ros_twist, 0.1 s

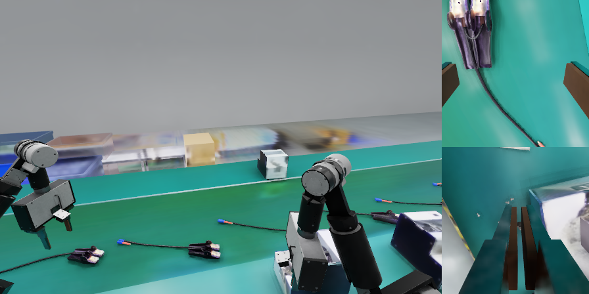R 491 -174 131, 4 3 -100, 99 -10 4, 3. L 648 524 146, 0 0 -100, -99 17 0, 70. Base. Camera 117 -1 626, 94 1 -34, 0 -100 -2

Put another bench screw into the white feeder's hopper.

right_twist: {linear: {x: 0.081, y: -0.041, z: 0.072}, angular: {x: 0.06, y: -0.03, z: -0.62}}
right_gripper: {position: 0.000}
left_twist: {linear: {x: 0.000, y: 0.000, z: 0.000}, angular: {x: 0.00, y: 0.00, z: 0.00}}
left_gripper: {position: 0.069}
cmd_vel: {linear: {x: 0.000, y: 0.000}, angular: {z: 0.00}}
